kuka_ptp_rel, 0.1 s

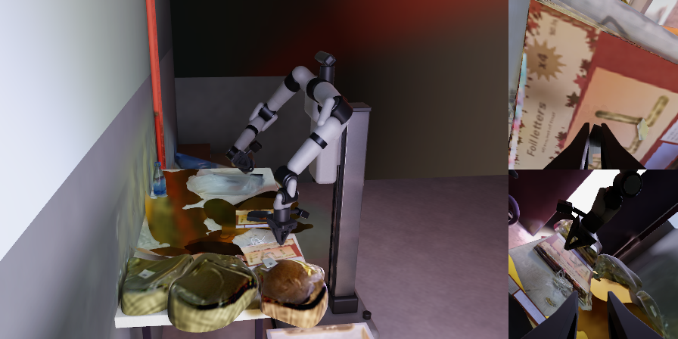R joints -39 27 -71 -74 -4 -63 -19, 324 107 203, -28 96 0, 67 20 71, 21. L joints -41 85 -69 -86 -70 -42 -13, 248 485 61, 1 1 -100, -45 89 1, 8. Camera 480 1865 840, -9 -93 -34, -100 10 0

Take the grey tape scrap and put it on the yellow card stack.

R: GRIP(21.8)
L: PTP_REL {A1 0.31, A2 -0.27, A3 0.13, A4 0.36, A5 -0.22, A6 0.18, A7 0.20}
L: GRIP(3.5)
